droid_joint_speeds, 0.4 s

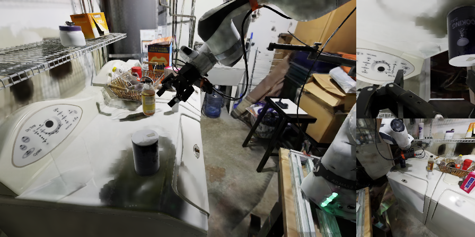R joints -18 2 20 -126 70 140 -108, 628 124 193, 44 63 -63, -84 54 -4, 84. Camera 345 625 468, 34 -79 -52, -90 -43 5

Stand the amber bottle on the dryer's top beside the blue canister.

[-0.12, 0.24, -0.16, 0.36, -0.05, 0.15, 0.25, 0.00]
